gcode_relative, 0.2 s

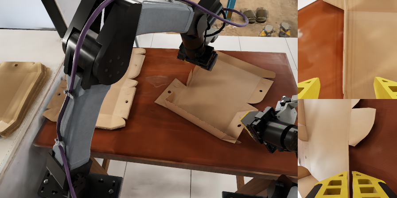R 224 -190 30, 62 44 -65, -34 -60 -73, 1. L 426 -58 49, 34 -20 -92, -45 -89 3, 59. Camera -84 -4 542, 57 15 -81, 15 -99 -8

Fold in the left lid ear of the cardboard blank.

T1 G91 G1 X0.0 Y0.0 Z0.0 A0.0 B0.0 C0.0 S0.0
T2 G91 G1 X27.3 Y-3.5 Z15.4 A-3.5 B-0.4 C0.2 S59.6
